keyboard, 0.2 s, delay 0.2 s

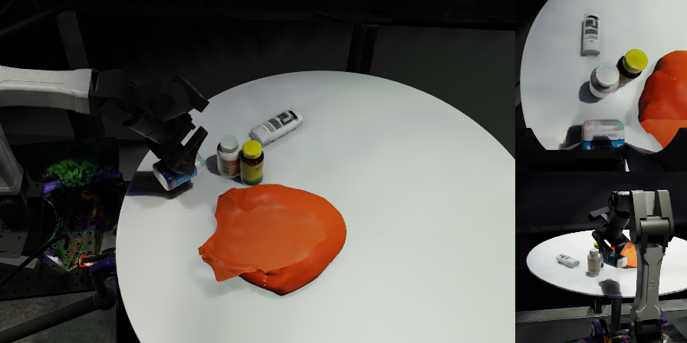R -147 1073 797, 51 83 24, 59 -13 -80, 58. Camera 1172, 1 81 59, 100 -1 0

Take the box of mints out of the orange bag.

> d1 f12 x40
